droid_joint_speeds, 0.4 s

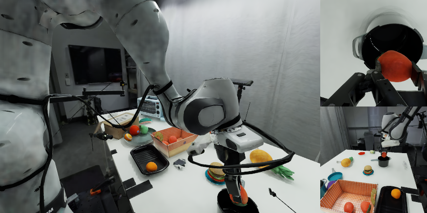R joints -5 14 -25 -136 -12 160 52, 474 -294 128, 8 -25 -97, 94 35 -1, 46. Camera 107 -411 486, 57 78 -26, 80 -60 -3

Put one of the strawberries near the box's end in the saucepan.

[-0.03, 0.27, 0.02, 0.07, 0.07, 0.20, 0.04, 0.93]
